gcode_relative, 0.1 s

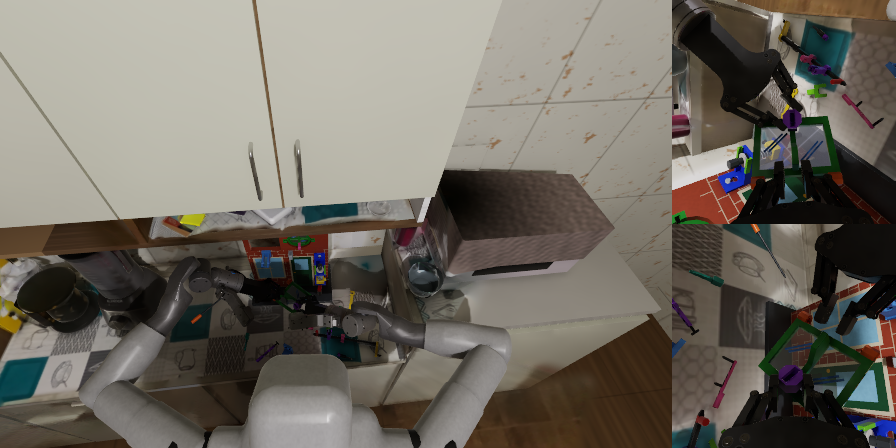R 424 60 203, 46 69 -56, 75 3 66, 23. L 445 123 240, 9 -77 -63, -31 58 -76, 18. Camera -78 -32 1231, 63 -2 -77, -1 -100 2

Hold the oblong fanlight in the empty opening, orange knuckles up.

T1 G91 G1 X0.0 Y0.0 Z0.0 A0.0 B0.0 C0.0 S0.0
T2 G91 G1 X0.7 Y1.4 Z1.3 A0.0 B-0.1 C0.1 S18.2
